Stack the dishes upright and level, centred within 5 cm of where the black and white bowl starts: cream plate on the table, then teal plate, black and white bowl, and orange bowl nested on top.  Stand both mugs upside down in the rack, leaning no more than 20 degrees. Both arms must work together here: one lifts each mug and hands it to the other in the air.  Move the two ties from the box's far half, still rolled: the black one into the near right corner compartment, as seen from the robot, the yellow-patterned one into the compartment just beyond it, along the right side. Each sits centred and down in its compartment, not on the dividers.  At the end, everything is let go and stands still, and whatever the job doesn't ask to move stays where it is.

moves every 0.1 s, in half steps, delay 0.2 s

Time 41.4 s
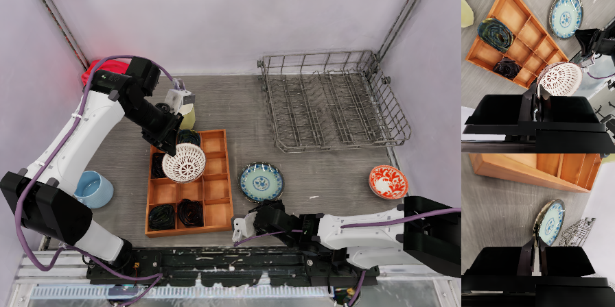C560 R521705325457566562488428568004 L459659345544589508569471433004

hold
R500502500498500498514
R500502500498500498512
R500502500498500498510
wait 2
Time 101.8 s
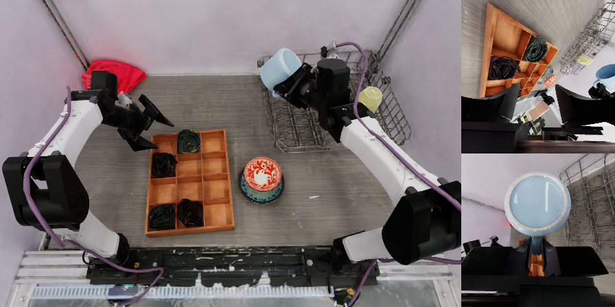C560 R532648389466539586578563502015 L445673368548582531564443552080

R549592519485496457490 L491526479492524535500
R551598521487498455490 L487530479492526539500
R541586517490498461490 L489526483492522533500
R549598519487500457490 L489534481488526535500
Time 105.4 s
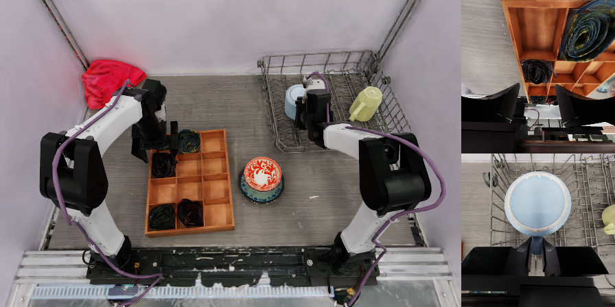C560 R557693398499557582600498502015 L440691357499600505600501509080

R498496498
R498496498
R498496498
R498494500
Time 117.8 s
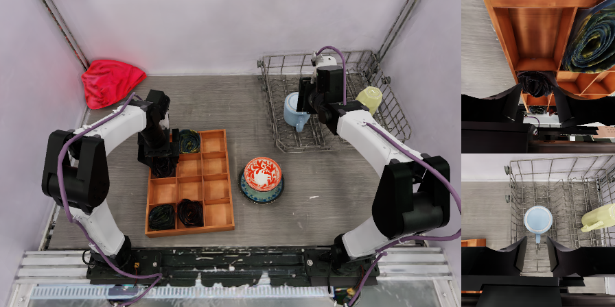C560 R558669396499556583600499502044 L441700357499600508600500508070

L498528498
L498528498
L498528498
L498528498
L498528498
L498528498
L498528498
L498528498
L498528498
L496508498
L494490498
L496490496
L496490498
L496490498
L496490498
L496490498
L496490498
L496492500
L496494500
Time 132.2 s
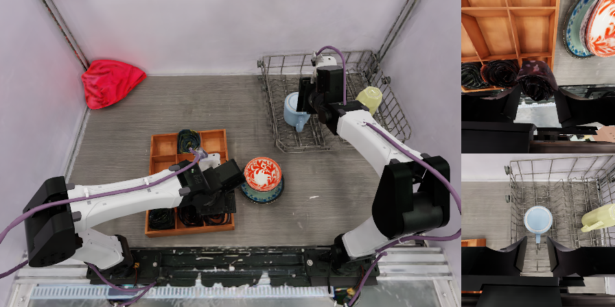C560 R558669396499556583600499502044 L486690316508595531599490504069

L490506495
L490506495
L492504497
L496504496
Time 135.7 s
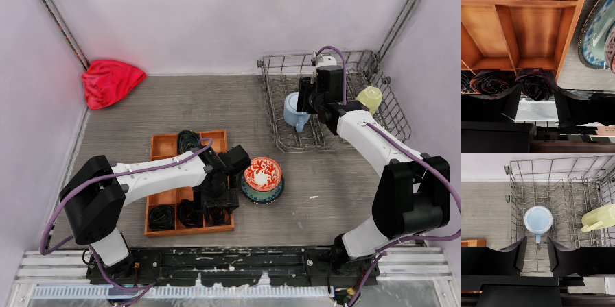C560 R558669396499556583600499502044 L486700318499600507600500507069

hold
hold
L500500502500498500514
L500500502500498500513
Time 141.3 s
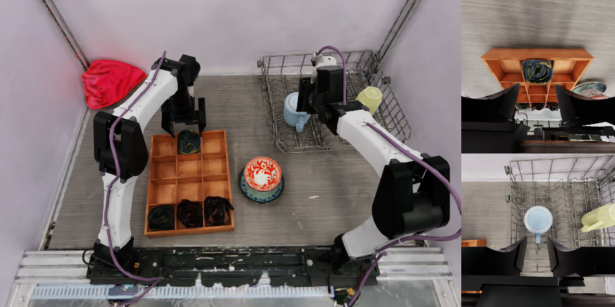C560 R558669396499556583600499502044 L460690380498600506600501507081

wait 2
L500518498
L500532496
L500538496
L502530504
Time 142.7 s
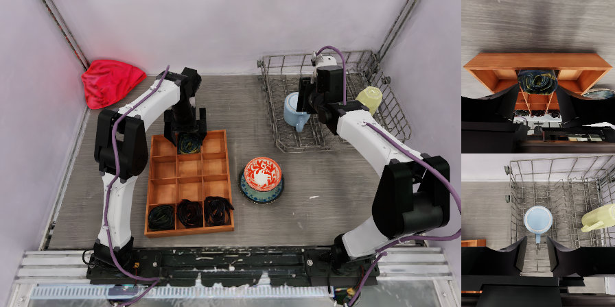C560 R558669396499556583600499502044 L460701378499600503600501507081

L502506508
L502508508
L502508508
L502508508
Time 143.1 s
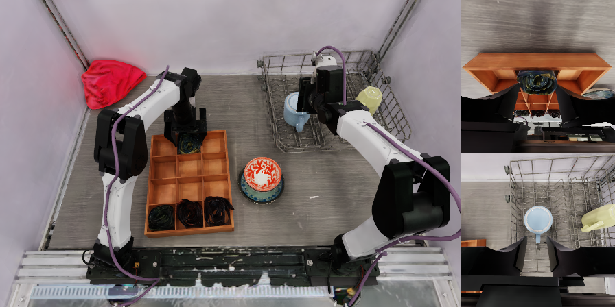C560 R558669396499556583600499502044 L460701378499600504600500506081

L501508508
L501508508
L501508508
L502508508
L502508508
L502508508
L501508508
L501508508
L501508508
L502508508
L502508508
L501508508504498502490
L501508508504498502490
L501508508504498502492
L500508506
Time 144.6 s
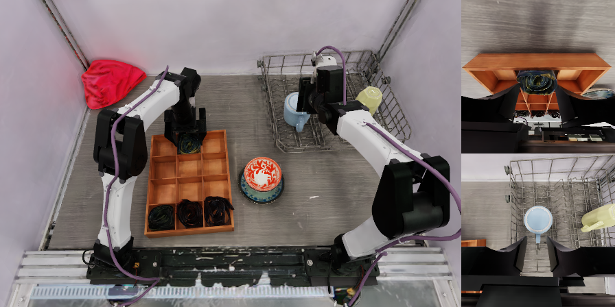C560 R558669396499556583600499502044 L460701378500600504600500506076

L500506506
L498506506
L496506506
L496506506
L498506506
L496496504
L494486504
L492488504
L494488504
L496488502
L496488502
L496488502
L496488502
L496488502
L494488502
L494488504
L494488504
L496490502
L498490502
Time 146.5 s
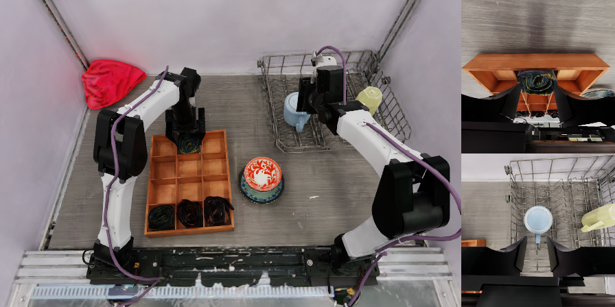C560 R558669396499556583600499502044 L460701378500600504600500507072

L502488500
L502490500
L502490500
L502490500
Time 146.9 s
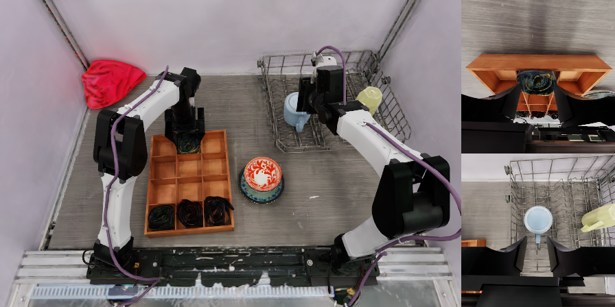C560 R558669396499556583600499502044 L459701378498600505600502507072

L504490500
L504490500
L504492500
L504496502
L504498502
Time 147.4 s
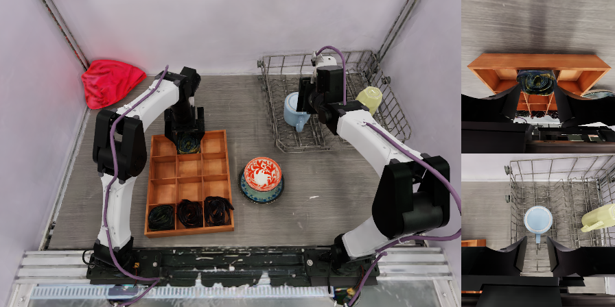C560 R558669396499556583600499502044 L459700378498600506600502507072

L504500502
hold
hold
hold
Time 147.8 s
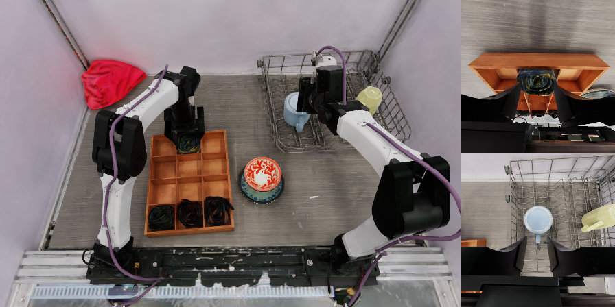C560 R558669396499556583600499502044 L459699378498600506600502507072

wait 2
L506502502
L506500502
L506502502
L504504502
L502506502
L502506502
L502508502
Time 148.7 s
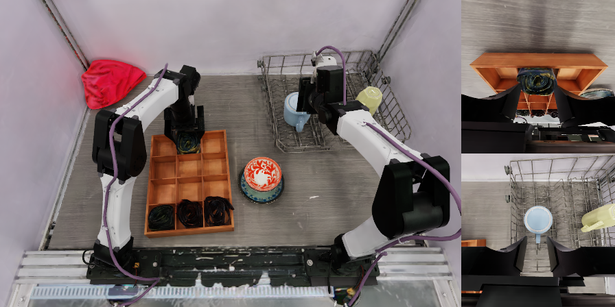C560 R558669396499556583600499502044 L459698379498600506600501508072

L502506502
L502506502
L502506502
L500508500
L500508500
L500506500
L500506500
L500506500
L502508500
L504510500
L504514500
L504518500
L504524500
L504530500
L504532500
L502536500
L502538498
L502536498
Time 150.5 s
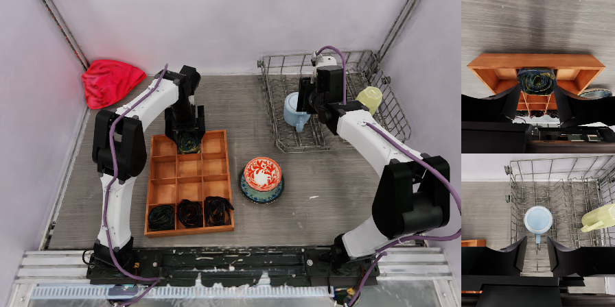C560 R558669396499556583600499502044 L460699379500600506600500508072

L502532498
L502526500
L500526498
L500526498
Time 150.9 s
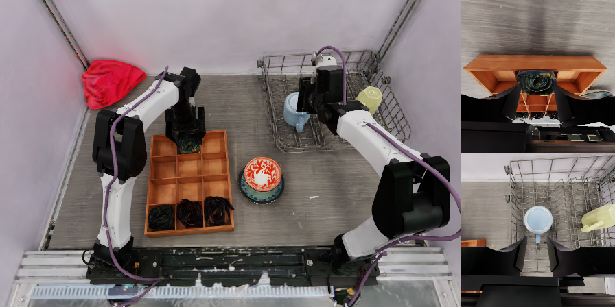C560 R558669396499556583600499502044 L460701379500600506600500508072

L500526498
L500526498
L500526498
L500526498
L500524498
L500524498
L500526498
L500524498
L500524498
L500506496
L498488496
L498488496
L496490494
L494490494
L494490494
L494490494
L494490494
L494490494
L494490494
L494490494
L494490496
L494490498
L496492500
L498496500
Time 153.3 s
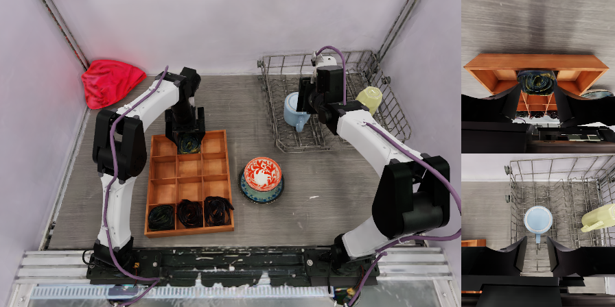C560 R558669396499556583600499502044 L460700378499600505600500508071

hold
hold
hold
L500504500
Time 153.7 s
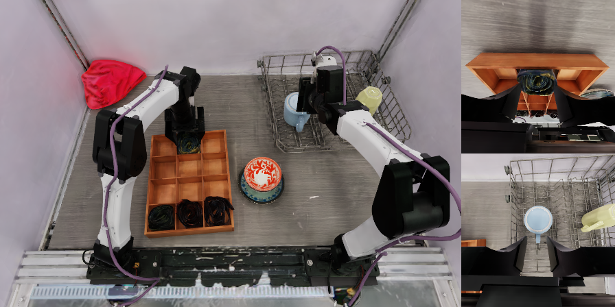C560 R558669396499556583600499502044 L460700378499600505600501508071

L500510500502502500500
L500510500
L500516500
L500522498
L500522498
L500522498
L500526500
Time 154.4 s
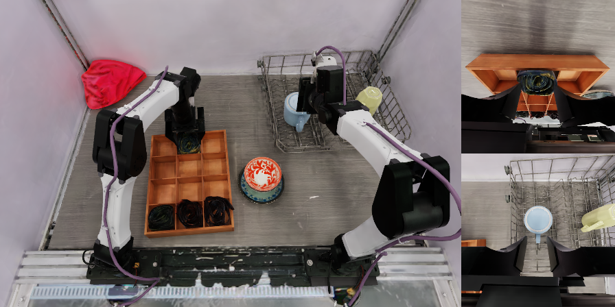C560 R558669396499556583600499502044 L459701378499600506600501508071

L500526500
L500524500
L500520500
L500520498
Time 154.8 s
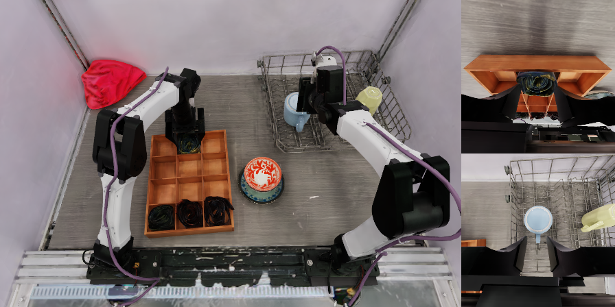C560 R558669396499556583600499502044 L459701378499600506600501508071

L500518498
L500512498
L500510498
L500508498
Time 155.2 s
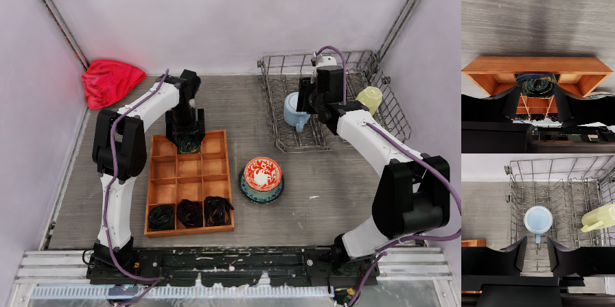C560 R558669396499556583600499502044 L460703379499600507600500507071

L500508498
L500506498
L500506498
L500506498
L500506498
L500506498
L500506498
L500506498
L500506498
L500506498
L500506498
L500506498498500500460
L500506498498500500460
L500504498498500500460
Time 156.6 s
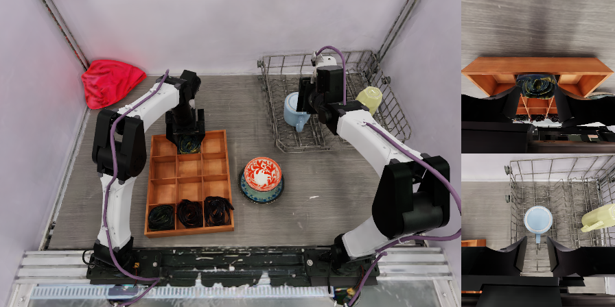C560 R558669396499556583600499502044 L460703379499600507600500507070

L500504498498500500460
L500504498498500500460
L500500500
hold
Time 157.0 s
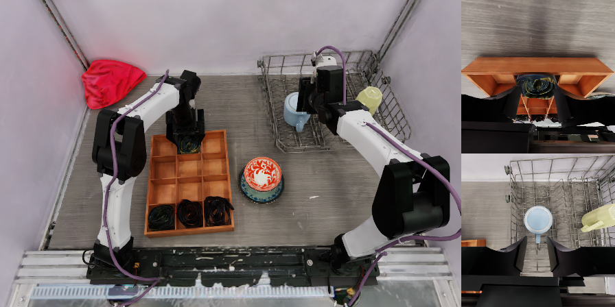C560 R558669396499556583600499502044 L460703379499600507600500507069

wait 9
L500482500
L500466502
L500446502
L500426500
L498408500
L500392500506500498490
L500384498506500498490
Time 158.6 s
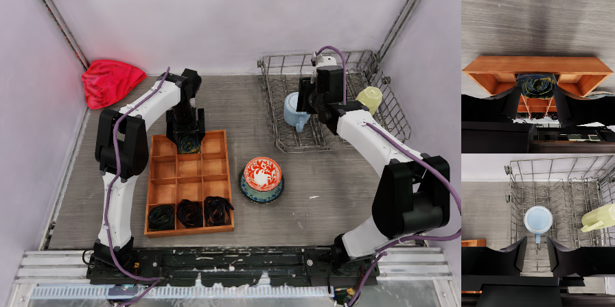C560 R558669396499556583600499502044 L460701379498600504600501507069

L498378498508500498490
L503384490510500495490
L507398482512500495490
L521424449512500495490
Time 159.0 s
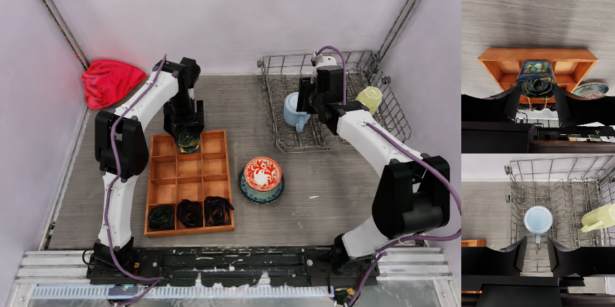C560 R558669396499556583600499502044 L460691379498600505600501507069

L535428426516500493490
L541428421519500491490
L552424433527496484490
L555432446533492482490
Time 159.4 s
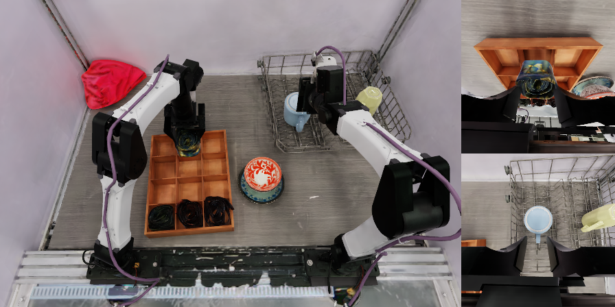C560 R558669396499556583600499502044 L462689371496600502600504504069

L554448440531490482490
L545450457527490484490
L550450459527490484490
L550450459527490482490
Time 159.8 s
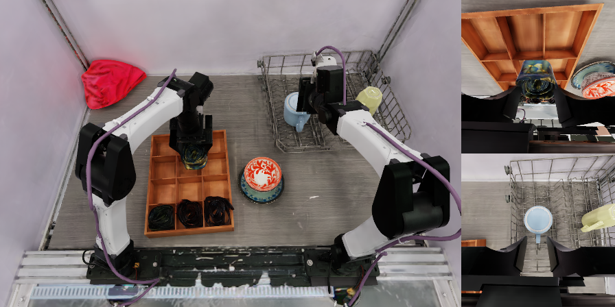C560 R558669396499556583600499502044 L468687359499600508600501502069

L551456443527490484490
L545450451523492483490
L544448463525490482490
L537452476523488483490
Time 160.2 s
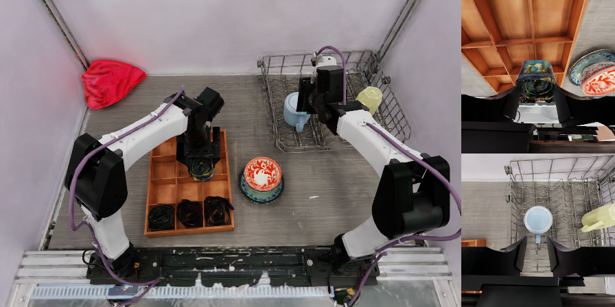C560 R558669396499556583600499502044 L474688349501599513600499501069

L532460472521488485490
L530458472519490485490
L527456480519490483490
L523452491517490483490
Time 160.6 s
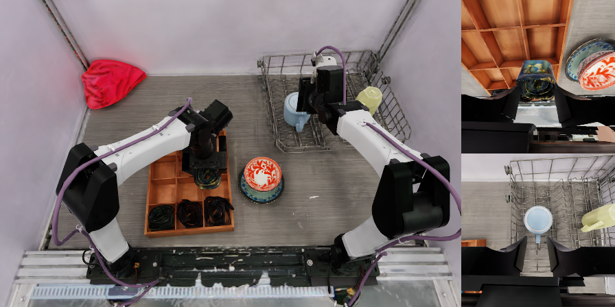C560 R558669396499556583600499502044 L479688342502598518600498501069

L518458495517490485490
L518462499515492485490
L514468497513492487490
L514468497513492487490
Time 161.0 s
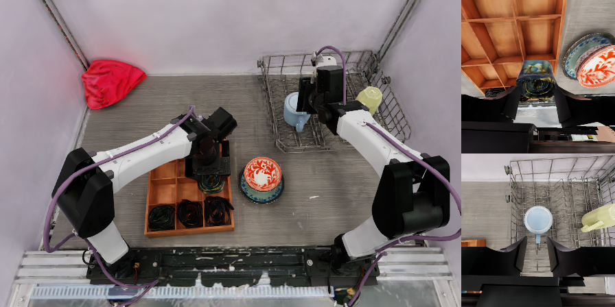C560 R558669396499556583600499502044 L481689339504598521600496502069

L514466501513492485490
L514462501513494485490
L512460503511494485490
L512458503511494487490
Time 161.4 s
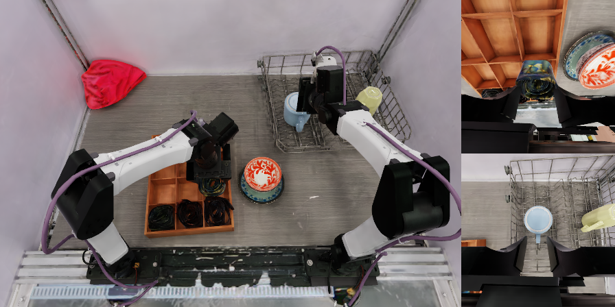C560 R558669396499556583600499502044 L482690338504597522600496502069

L510458503511494487490
L510458503509494487490
L508458503509494487490
L508460503509494489490
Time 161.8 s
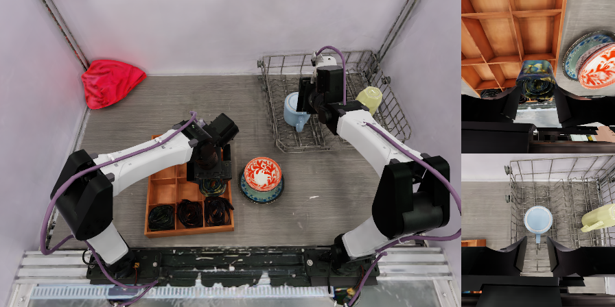C560 R558669396499556583600499502044 L482690338504597523600495502069

L506468504507496492490
L504480504504498496490
L502494504
hold
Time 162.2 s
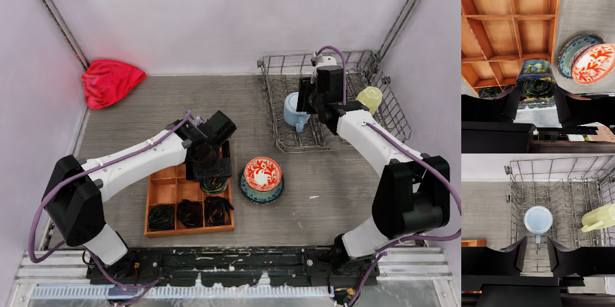C560 R558669396499556583600499502044 L483686338508596527599490504069

hold
L502500504
hold
hold
L498504500
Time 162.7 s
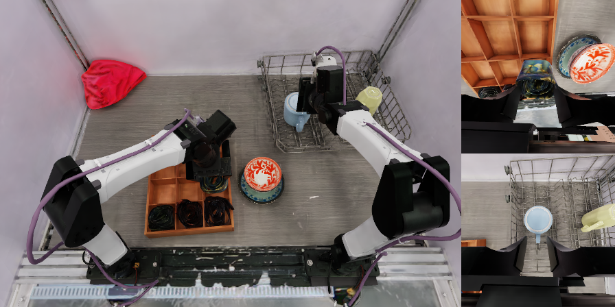C560 R558669396499556583600499502044 L483685339509596527599489505069

L498506498
L498506498
L498504500
hold
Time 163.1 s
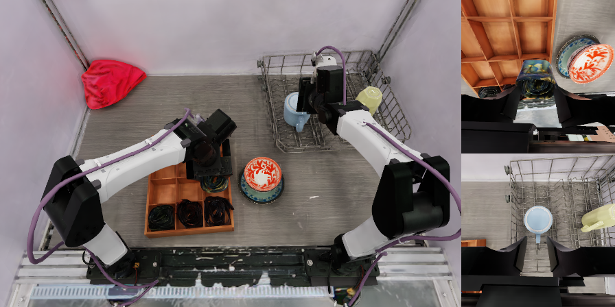C560 R558669396499556583600499502044 L483685339509596527599490505069

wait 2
L500510502
L500520502
L500530502
L500536502
L498538500
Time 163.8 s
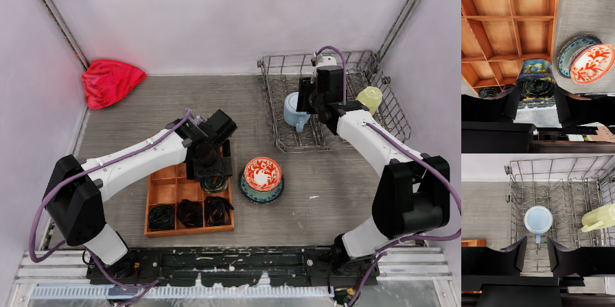C560 R558669396499556583600499502044 L484685339508596527599490505069

L494532494
L493524488
L489520483
L489516479
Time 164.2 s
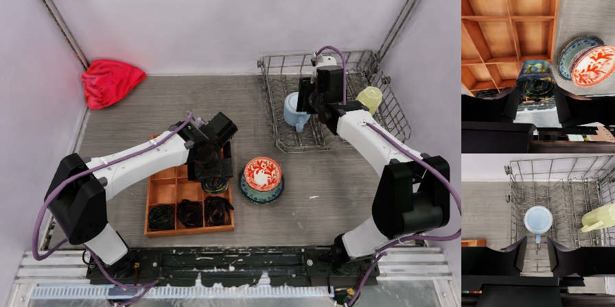C560 R558669396499556583600499502044 L484689339508596527599490505069

L493510482
L497504488
L495502490
L496500492
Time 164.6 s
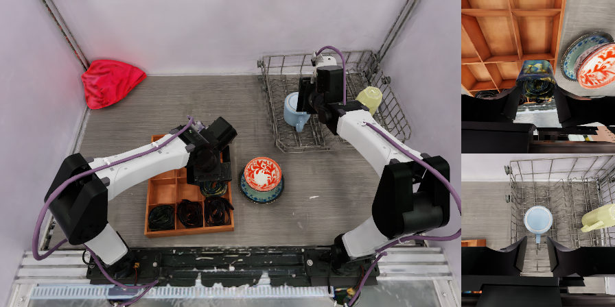C560 R558669396499556583600499502044 L483691337507596525600492504069

L496498492
L498496492
L496496492
L496496492
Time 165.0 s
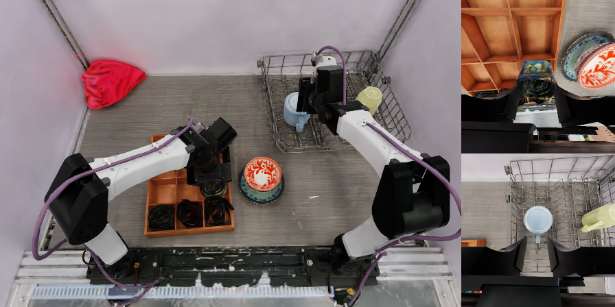C560 R558669396499556583600499502044 L483692337507596525600492504069

L498496492
L498498494
L498502496
L498506498
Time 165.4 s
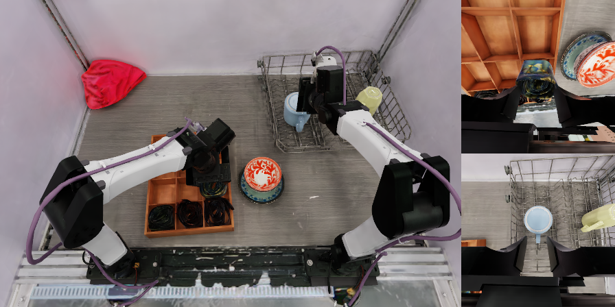C560 R558669396499556583600499502044 L482691337509596527599490504069

L498504498
hold
hold
hold
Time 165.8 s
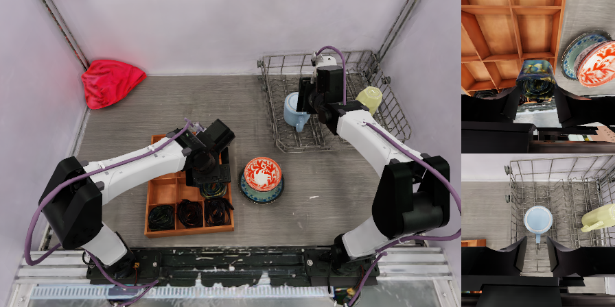C560 R558669396499556583600499502044 L482691336509596527599490505069

L500506500
L500510500500498504490
L502514500498498506490
L502516502499498508490
L502522504493498510490
L502528506489498513490
L503530510483498513490
L503526510479498511490
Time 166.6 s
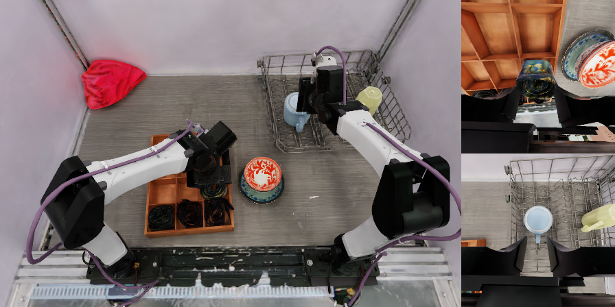C560 R558669396499556583600499502044 L483693336507596527600492505069

L501522510477498509490
L502514506480498505490
L502512506480500501490
L502512506478500501490
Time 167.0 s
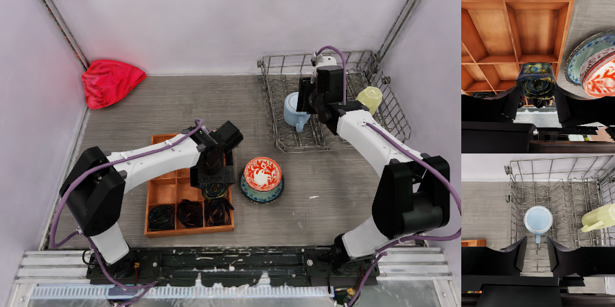C560 R558669396499556583600499502044 L483697337500598520600498506069

L502516508474500502490
L502514506478502499490
L502508502482504499490
L502500500488504497490
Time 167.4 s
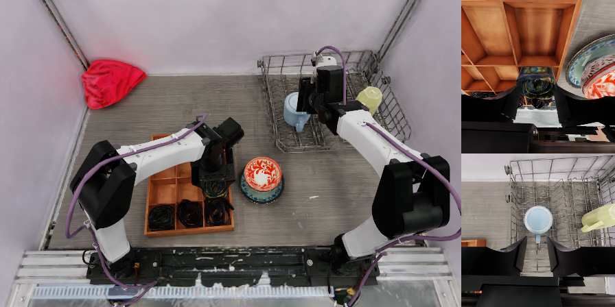C560 R558669396499556583600499502044 L483699338498599513600501508069

L504498502492504497490
L504500504492502497490
L504500504492502499490
L504500504494502498490
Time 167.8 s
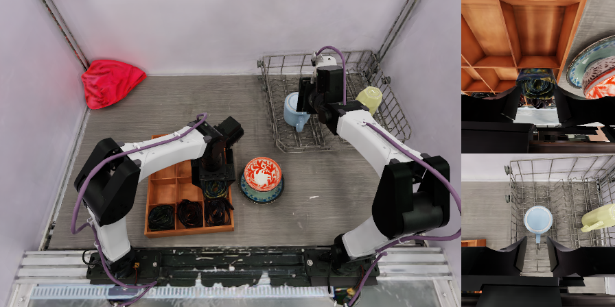C560 R558669396499556583600499502044 L483700338498599510600501508069

hold
hold
hold
hold
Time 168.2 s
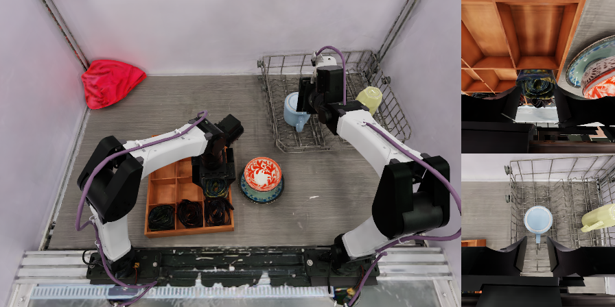C560 R558669396499556583600499502044 L484700338499600507600500507069

hold
L500500502500500500514
L500500502500500500512
L500500502500500500512
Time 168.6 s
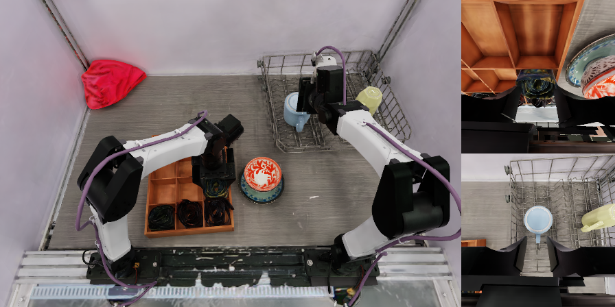C560 R558669396499556583600499502044 L484700338500600507600500506069

hold
hold
hold
hold
